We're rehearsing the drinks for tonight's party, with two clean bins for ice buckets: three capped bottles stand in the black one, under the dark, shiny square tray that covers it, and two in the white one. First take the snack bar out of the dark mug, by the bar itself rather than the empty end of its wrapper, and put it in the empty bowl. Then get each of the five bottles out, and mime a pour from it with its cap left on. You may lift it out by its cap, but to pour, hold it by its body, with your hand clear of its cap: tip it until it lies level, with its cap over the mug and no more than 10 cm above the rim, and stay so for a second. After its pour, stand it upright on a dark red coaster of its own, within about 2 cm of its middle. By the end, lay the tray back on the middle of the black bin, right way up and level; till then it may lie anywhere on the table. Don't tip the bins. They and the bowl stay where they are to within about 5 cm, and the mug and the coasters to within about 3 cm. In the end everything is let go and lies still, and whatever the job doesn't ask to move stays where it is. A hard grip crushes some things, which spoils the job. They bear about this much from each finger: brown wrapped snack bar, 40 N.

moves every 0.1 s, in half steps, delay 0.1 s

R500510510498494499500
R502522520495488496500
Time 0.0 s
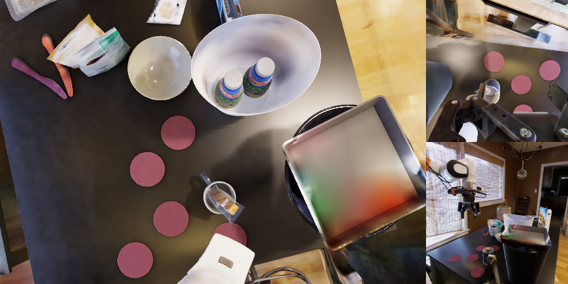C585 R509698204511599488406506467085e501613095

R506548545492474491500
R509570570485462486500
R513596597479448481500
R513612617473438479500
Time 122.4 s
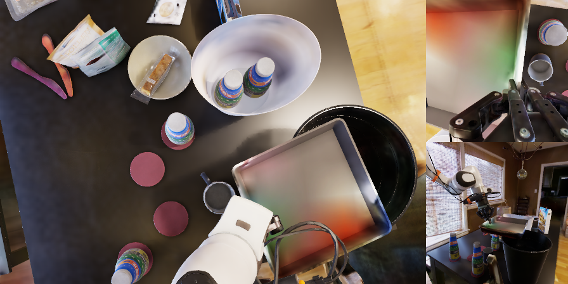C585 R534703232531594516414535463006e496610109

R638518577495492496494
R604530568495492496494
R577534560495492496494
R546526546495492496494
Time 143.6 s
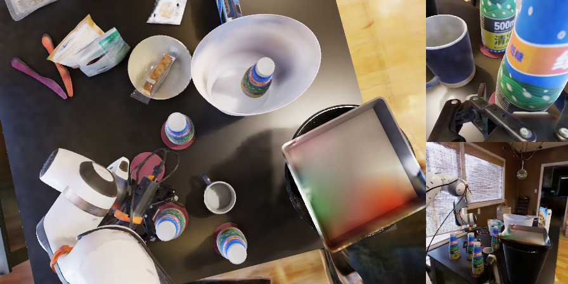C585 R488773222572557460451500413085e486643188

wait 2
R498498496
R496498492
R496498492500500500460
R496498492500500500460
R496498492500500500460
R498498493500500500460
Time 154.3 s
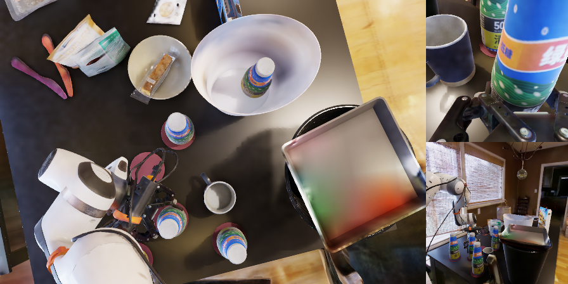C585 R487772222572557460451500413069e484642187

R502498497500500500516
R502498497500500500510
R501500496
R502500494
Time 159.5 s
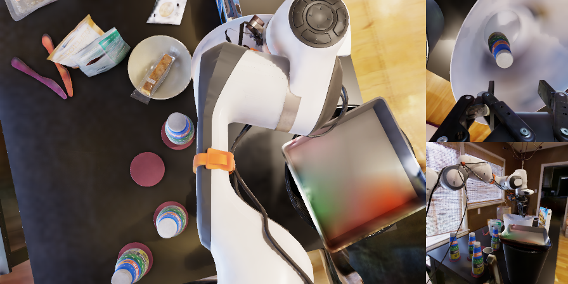C585 R537704311503599514423493563062e512637183

R496494492
R498496493
R499500494
R499500494
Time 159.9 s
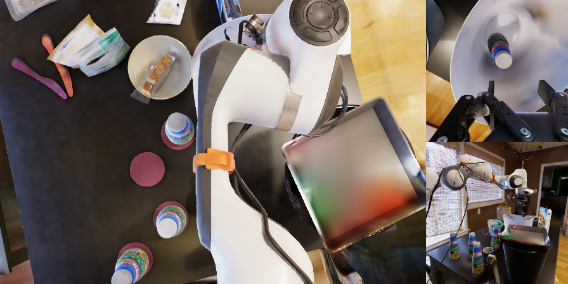C585 R536703311502599514422493563062e512637183

R499500494
R498500496
R499500494
R501520498496500499500
R503540500493500499500
R508584506487500500500
R512622514483500502500
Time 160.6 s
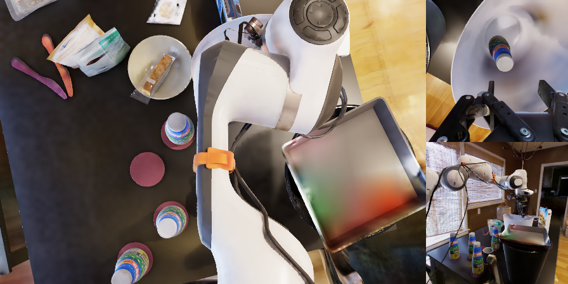C585 R536707309501599510422494563062e513640184

R514638521483500502500
R516640525484500501500
R515618527490498500500
R514596524494498498500
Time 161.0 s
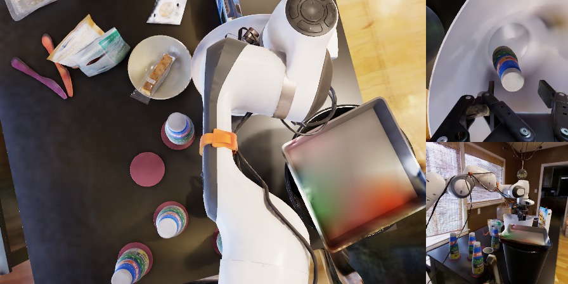C585 R536728310498600501423498564062e514648190

R511562521
R511540519
R511518519
R511508519504498495500
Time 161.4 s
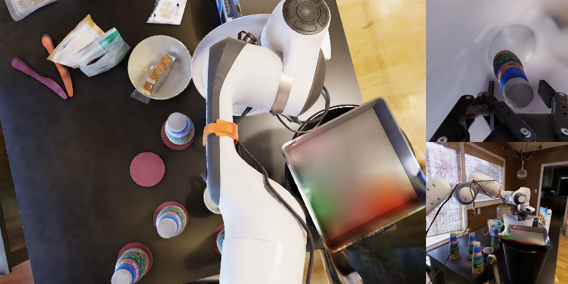C585 R536736310498600498423499564062e515654193

R511502519504498495500
R511504519504498495500
R511506516504498495500
R509508515502498494500
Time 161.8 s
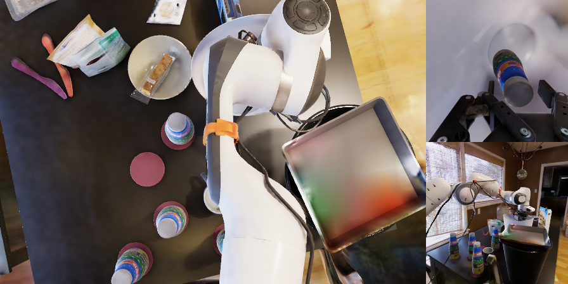C585 R537736310498600499423499564062e515655194

R509506512502498494460
R506504512501498496460
R503502510502498497460
R501500506501498498460
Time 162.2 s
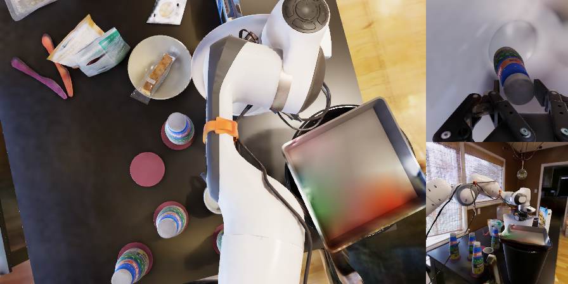C585 R538737312499600499423500563041e515656194

R502500501501498498460
R503500500500500500460
R503500500500500500460
hold
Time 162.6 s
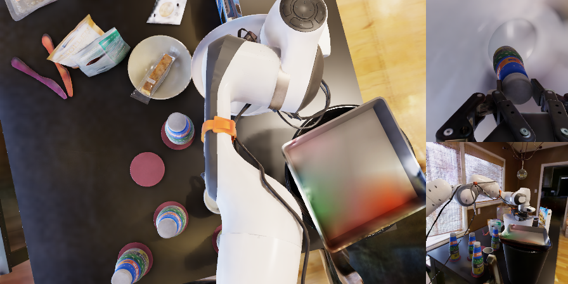C585 R538737312500600500422500563041e514656195

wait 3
R498492499
R498482499
R496450495
R495420491502500501490
R486374479502500501490
R479338466500500500490
R468314453502500501490
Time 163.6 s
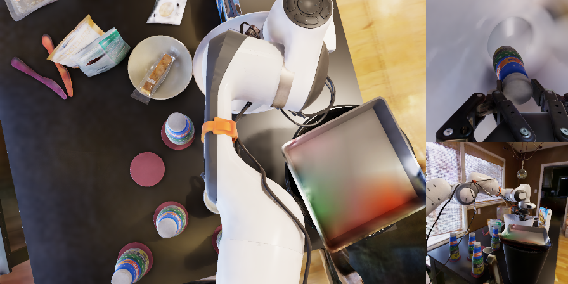C585 R538724313501600503422499563041e514652193

R463306443502500501490
R459308435503500500490
R457314428503502500490
R458320424504502501490
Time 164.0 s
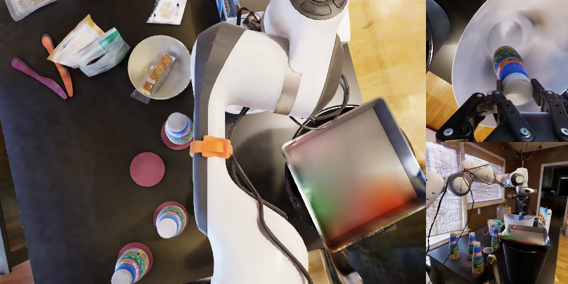C585 R534694310502600508421497561041e511642186

R459326420504504501490
R458330417504506501490
R458332414507506501490
R450348411504508501490
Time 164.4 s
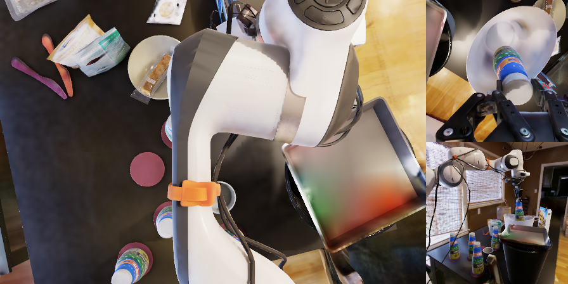C585 R529667302504599515421494561041e508632178

R446364407503512502490
R430406392499518504490
R419442379495526506490
R402488355491532508490
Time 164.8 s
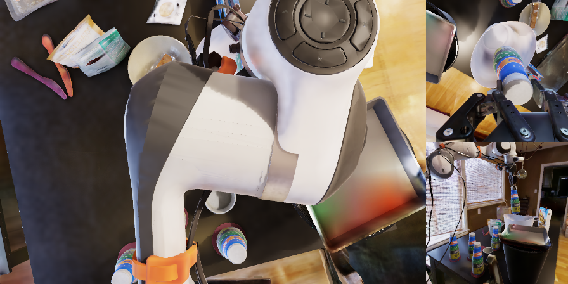C585 R521647292504598519424491564041e505623167

R390520333488538509490
R379540324488540509490
R371550324491542508490
R360556345494544508490
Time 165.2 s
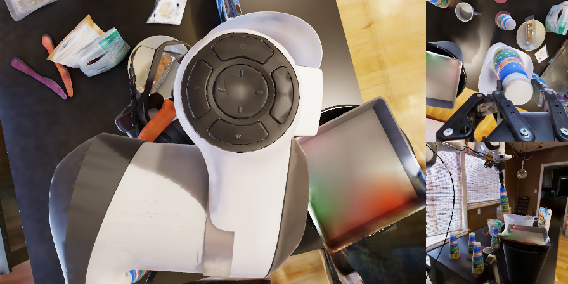C585 R505648274503599513437491577041e500614151

R350562368495544506490
R344572404495544506490
R342580433495544504490
R368604455495544504490
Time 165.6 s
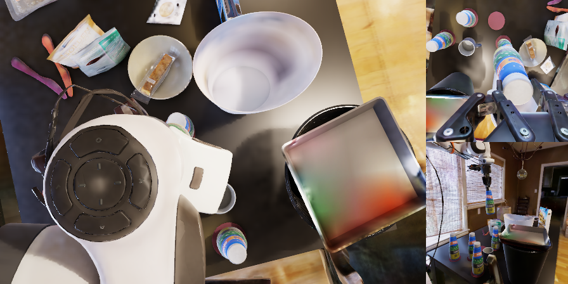C585 R482655260502599510454492588041e496610137

R393622468495544504490
R437652474495544504490
R467672477495544504490
R486688479495544504490
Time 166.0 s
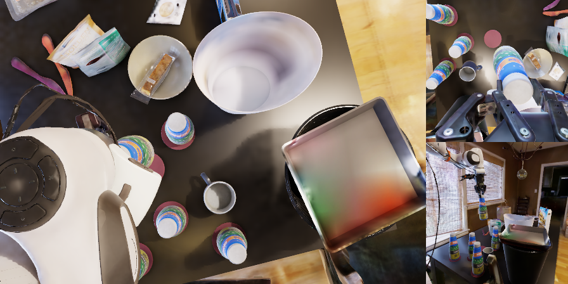C585 R469674259501600507472494596041e494610137

R493694477495544504490
R495696474493544502490
R495694474493544502490
R495688474493542502490
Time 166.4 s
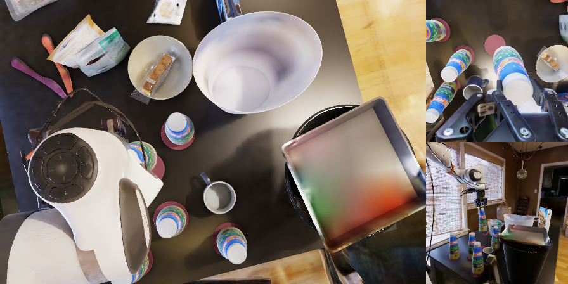C585 R468699259501600504490496599041e494611141

R497682475494540501490
R497656478496534499490
R499634479496528499490
R500592480500520497490
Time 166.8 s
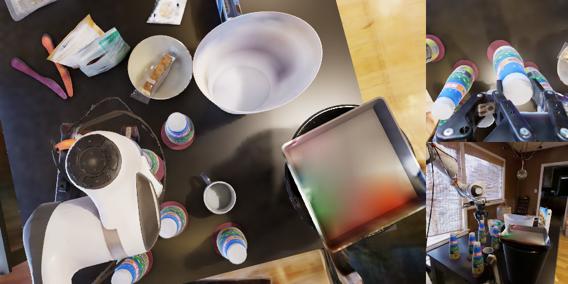C585 R468728258499600500510500599041e494614150

R502562481500512497490
R504534482501508496490
R504518482501504496490
R505510481501504496490
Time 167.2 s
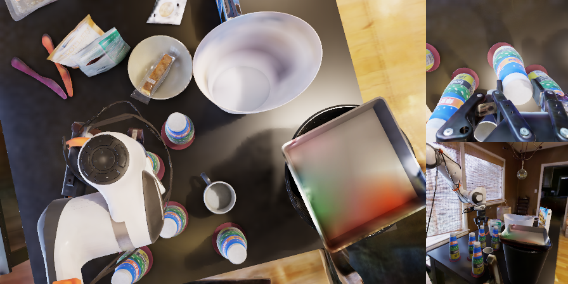C585 R467736258498600500514501599041e494615155

R503506480
R503506480
R503506480
R503506480
R503506480
R502504481
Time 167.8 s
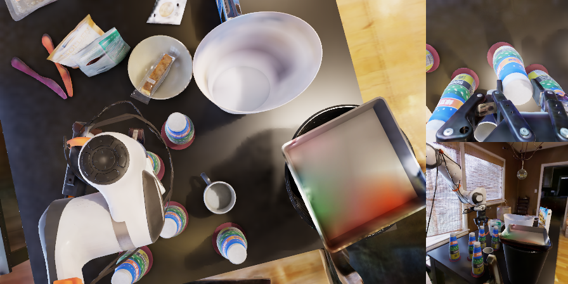C585 R468737258499600500515501599041e494615155

R501500486
R503498487
R503498490
R503498492
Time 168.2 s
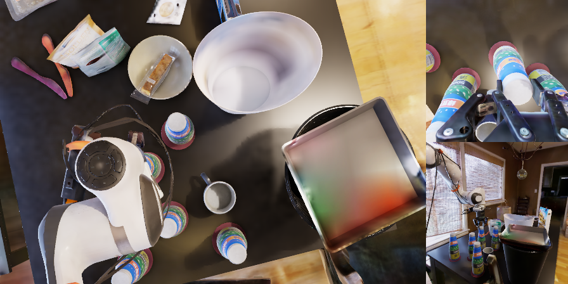C585 R468737256500600500516500599041e494615154

R502498497
hold
hold
hold
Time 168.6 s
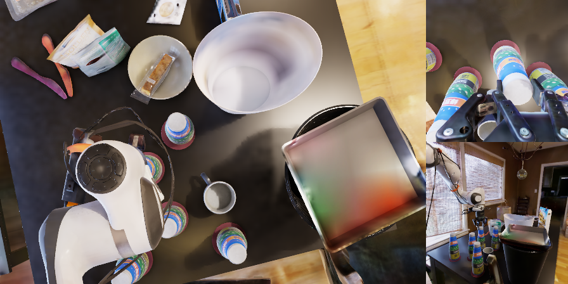C585 R468737256500600500516500599041e494615153

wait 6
R498498503500500500540
R499498502500500500540
R499498502500500500540
R499500502500500500535
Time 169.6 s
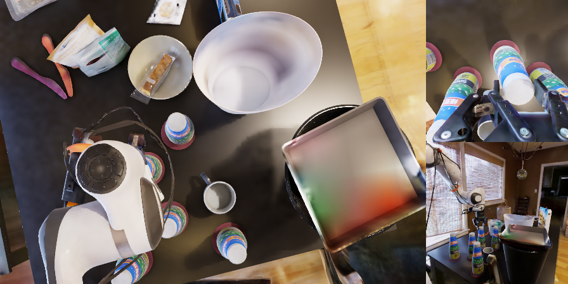C585 R468737256500600500516500599058e494615153

R499500502500500500526
R499502502500500500517
R499502502500500500508
hold
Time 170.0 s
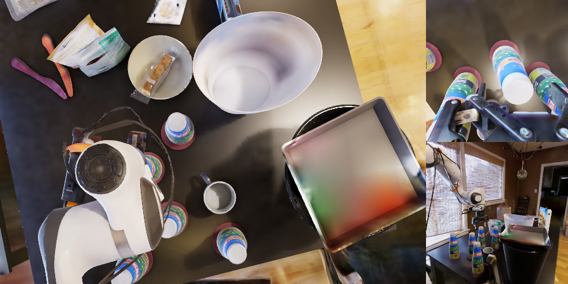C585 R468737256500600500516500599084e494615153

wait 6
R499504502498500493500
R497508500498500486500
R496516499495500471500
R492522497490500457500
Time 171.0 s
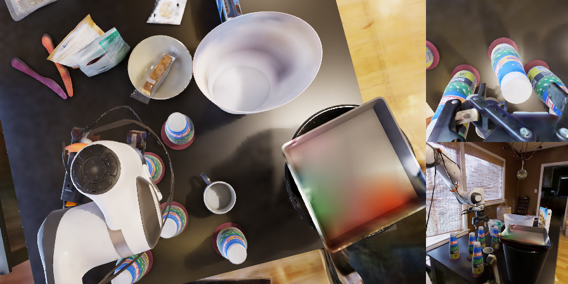C585 R469737256506600501515498599084e493616155

R490528497486502443500
R489534501486502433500
R492546507486504431500
R495558509487504429500
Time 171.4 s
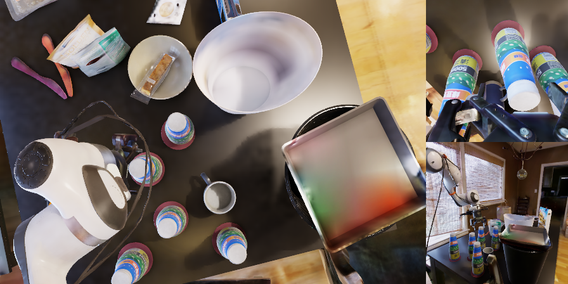C585 R467741254537593496514499599084e487621162

R506580512488504435500
R512598514490504439500
R520614513490504444500
R524622511489504449500
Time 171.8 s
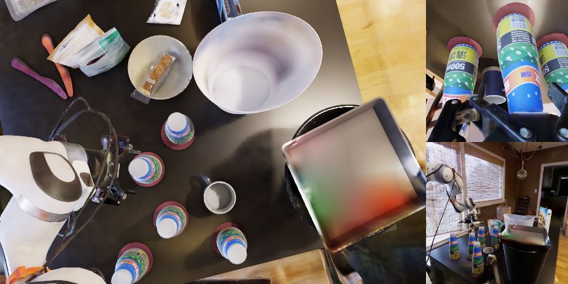C585 R468753254565576492514499599084e477633175

R523612510492502455500
R523598510492502461500
R517568511494502472500
R514542508495502481500e449564516
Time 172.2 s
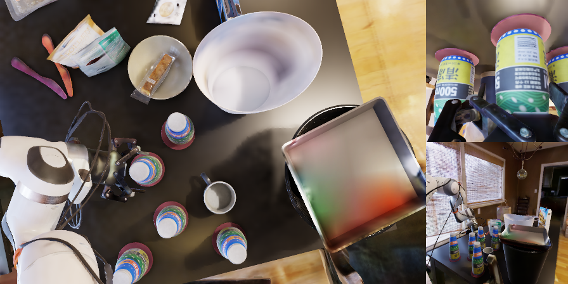C585 R472770254578562489514499599084e468647185

R507516508497502488500e462536503
R502500504498502493500
R495494496
R496494492496504499500
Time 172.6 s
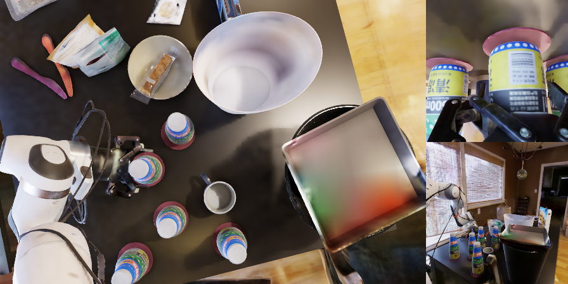C585 R473773256581558491513497599084e464653186

R500496490493504499500
R500496487493504499500
R499498489493504499500
R498500493
